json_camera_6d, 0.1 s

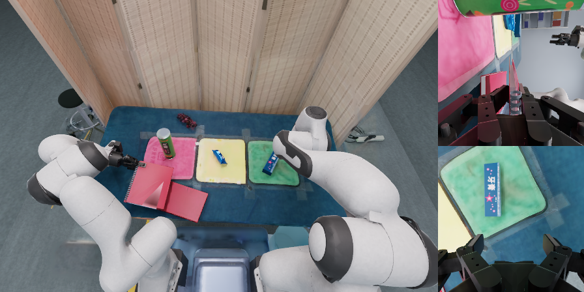R 322 50 1022, 1 49 87, 87 43 -25, 80. L -389 100 1133, 96 26 12, 24 -49 -84, 15. Camera 1123, 2 -55 -84
{"right": {"position": [0.322, 0.050, 1.022], "rotation": [0.497, -0.758, 0.424, 0.868, 0.429, -0.251], "gripper": 0.080}, "left": {"position": [-0.389, 0.100, 1.133], "rotation": [0.156, -0.831, 0.535, 0.236, -0.494, -0.837], "gripper": 0.015}}

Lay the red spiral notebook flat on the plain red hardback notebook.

{"right": {"position": [0.322, 0.049, 1.022], "rotation": [0.496, -0.758, 0.423, 0.868, 0.428, -0.251], "gripper": 0.080}, "left": {"position": [-0.350, 0.122, 1.121], "rotation": [0.224, -0.814, 0.536, 0.273, -0.476, -0.836], "gripper": 0.000}}
